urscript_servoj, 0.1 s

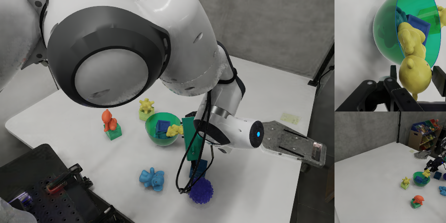R joints -30 53 12 -99 51 125 -35, 602 -36 102, 13 77 -63, 40 54 74, 51. Camera 146 -377 718, 53 51 -68, 69 -72 1
servoj([-0.5205, 0.9319, 0.2068, -1.7297, 0.8970, 2.1816, -0.6067])
rq_move(107)

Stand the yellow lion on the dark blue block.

rq_move(226)
